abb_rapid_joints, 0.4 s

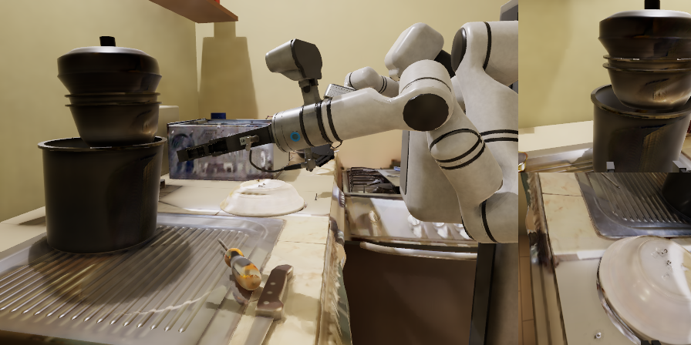R joints 3 57 -90 -129 -85 -57 140, 295 -152 80, 38 57 -73, 92 -26 28, 5. L joints -1 -108 43 121 107 75 -152, 430 327 182, 94 -25 -25, -25 -97 1, 62. Camera 213 907 262, 20 -96 -18, -98 -20 -1
T_ROB_R: MoveAbsJ [3.5,56.7,-89.6,-129.2,-85.1,-56.7,139.7], vmax, fine, tool0;
T_ROB_R: g_MoveTo 5.0;
T_ROB_L: MoveAbsJ [-1.0,-108.0,42.8,121.3,107.2,74.5,-151.8], vmax, fine, tool0;
T_ROB_L: g_MoveTo 62.0;

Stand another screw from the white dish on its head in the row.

T_ROB_R: MoveAbsJ [-22.2,74.1,-88.2,-124.0,-75.1,-50.8,111.0], vmax, fine, tool0;
T_ROB_R: g_MoveTo 0.0;
